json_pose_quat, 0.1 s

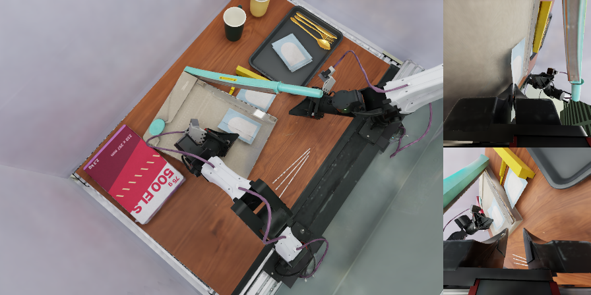R 270 -96 85, 82 19 -53, -38 -52 -77, 35. L 391 108 62, 10 -86 -51, 9 -50 86, 1. Camera 268 330 954, 14 -18 -97, -78 -62 0
{"right": {"position": [0.270, -0.096, 0.085], "rotation": [0.305, -0.786, 0.386, -0.374], "gripper": 0.035}, "left": {"position": [0.391, 0.108, 0.062], "rotation": [0.497, 0.865, 0.063, 0.022], "gripper": 0.001}}

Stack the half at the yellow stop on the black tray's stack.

{"right": {"position": [0.295, -0.089, 0.082], "rotation": [0.375, -0.720, 0.443, -0.381], "gripper": 0.034}, "left": {"position": [0.392, 0.108, 0.062], "rotation": [0.496, 0.865, 0.066, 0.028], "gripper": 0.000}}
